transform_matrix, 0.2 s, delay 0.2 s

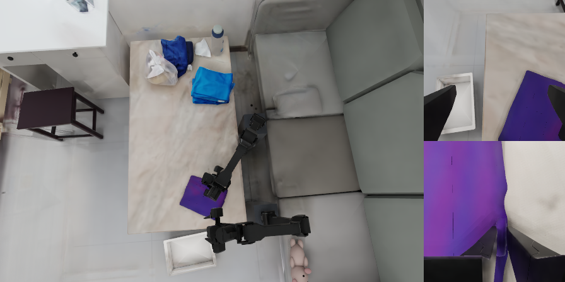R 318 65 22, 32 -6 -94, -45 -89 -10, 7. L 353 288 265, 74 -1 -67, -1 -100 0, 86. Camera 321 119 1363, -2 -22 -97, -100 7 0
right matrix: 0.830 -0.453 0.325 0.318 -0.461 -0.885 -0.056 0.065 0.313 -0.104 -0.944 0.022; gripper: 0.007
left matrix: 0.669 -0.010 0.743 0.353 -0.008 -1.000 -0.007 0.288 0.743 -0.001 -0.669 0.265; gripper: 0.086

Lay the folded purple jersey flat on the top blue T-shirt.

right matrix: 0.853 -0.409 0.326 0.311 -0.418 -0.907 -0.043 0.042 0.313 -0.100 -0.944 0.051; gripper: 0.000
